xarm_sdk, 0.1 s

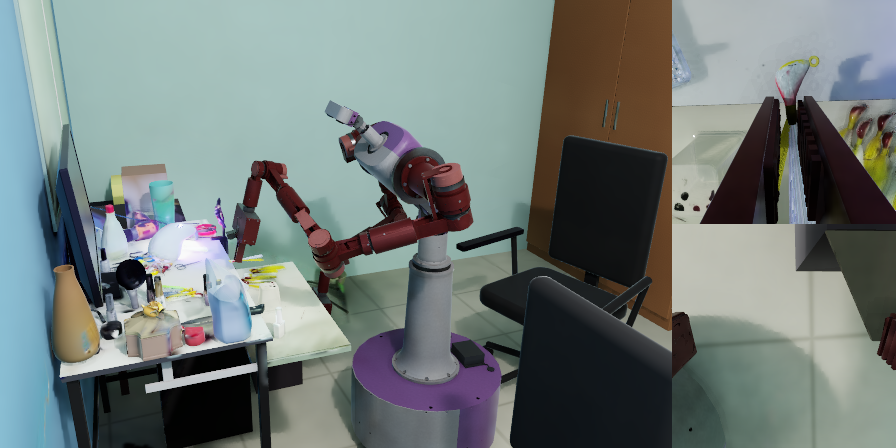R 319 -406 -488, 15 -2 -99, 2 -100 2, 92. L 677 -12 48, 26 2 -97, 6 -100 0, 7. Base. Camera 869 1751 801, -27 -90 -34, -96 28 0
right.set_servo_cartesian([319.3, -405.9, -487.9, 178.8, -8.4, 1.1])
right.set_gripper_position(850)
left.set_servo_cartesian([676.9, -11.9, 48.3, -179.9, -14.9, 3.3])
left.set_gripper_position(68)
base.move(0.0, 0.0, 0.0)

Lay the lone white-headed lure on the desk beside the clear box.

left.set_servo_cartesian([720.4, -13.8, 49.3, -180.1, -14.6, 3.6])
left.set_gripper_position(5)
